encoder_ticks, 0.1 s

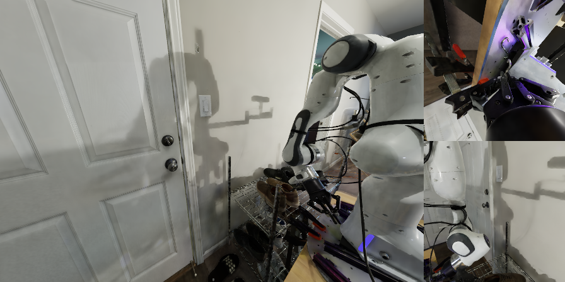R joints -30 15 8 -164 3 125 -126, 84 -18 56, -72 38 -58, -69 -34 64, 6. Camera 55 600 525, 79 -54 -27, -57 -82 -4
1703,2213,2136,179,2087,3468,615,6

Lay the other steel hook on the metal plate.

1702,2232,2133,197,2086,3468,617,28
